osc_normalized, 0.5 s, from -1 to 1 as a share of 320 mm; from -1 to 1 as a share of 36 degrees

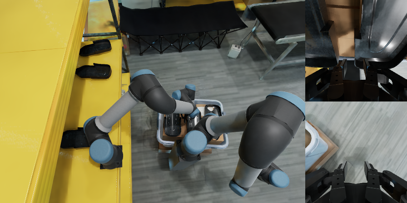R -167 -645 -29, 15 -21 -97, -82 -57 0, 34. L 244 -321 -122, -64 6 -77, -11 -99 1, 34. Camera -180 -26 1044, 48 -2 -88, -9 -100 -2

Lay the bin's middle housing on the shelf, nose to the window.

[0.000, 0.000, 0.000, 0.000, 0.000, 0.000, 0.19, -0.027, 0.001, -0.082, 0.008, 0.155, -0.004, 0.20]
